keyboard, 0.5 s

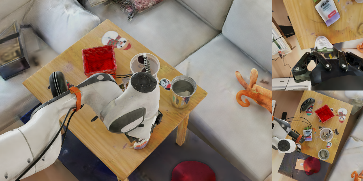R 21 1058 452, 0 100 0, 81 0 58, 60. Camera 1180, 0 86 51, 100 0 0

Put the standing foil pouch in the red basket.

> r24 x41
